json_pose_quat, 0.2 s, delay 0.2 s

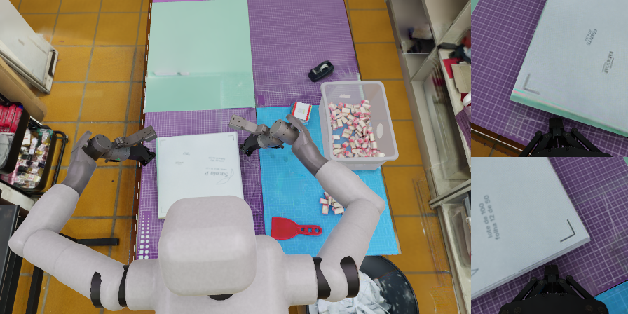R 498 -65 34, 21 52 -83, 93 -37 1, 0. L 480 268 33, 25 -49 -83, -90 -43 -1, 0. Camera -47 -38 1233, 39 0 -92, -4 -100 -2
{"right": {"position": [0.498, -0.065, 0.034], "rotation": [0.161, -0.791, -0.539, -0.242], "gripper": 0.000}, "left": {"position": [0.480, 0.268, 0.033], "rotation": [0.150, 0.809, -0.512, 0.247], "gripper": 0.000}}

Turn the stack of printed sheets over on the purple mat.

{"right": {"position": [0.484, -0.038, 0.042], "rotation": [0.185, -0.776, -0.549, -0.248]}, "left": {"position": [0.474, 0.239, 0.039], "rotation": [0.174, 0.793, -0.524, 0.258]}}
